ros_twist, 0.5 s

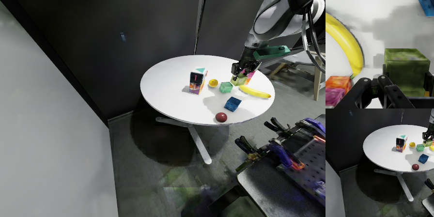R 529 -103 116, -1 -1 -100, 32 95 -1, 49. Camera 222 510 455, 65 -25 -71, -43 -90 -8

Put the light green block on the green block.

twist: {linear: {x: 0.049, y: 0.012, z: -0.004}, angular: {x: 0.00, y: 0.01, z: -0.12}}
gripper: {position: 0.008}
